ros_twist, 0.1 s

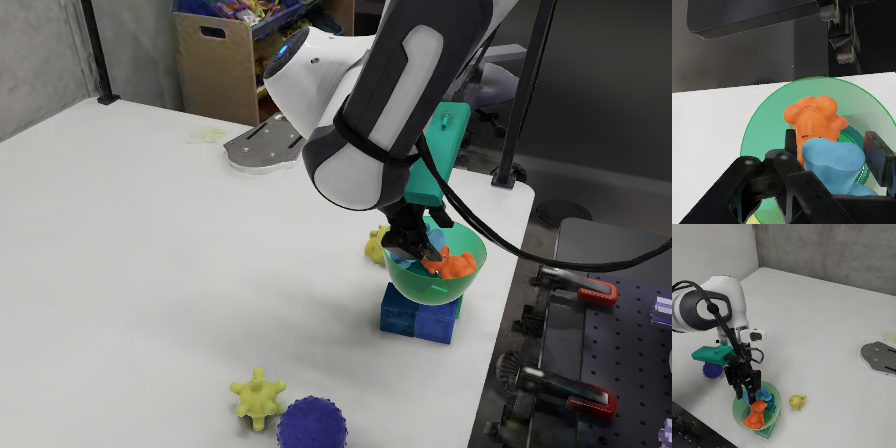R 358 -97 171, -47 -35 -81, 2 91 -41, 53. Camera 259 519 640, 31 -75 -59, -93 -38 0

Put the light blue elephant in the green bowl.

twist: {linear: {x: 0.017, y: 0.008, z: 0.070}, angular: {x: 0.00, y: 0.00, z: 0.00}}
gripper: {position: 0.053}
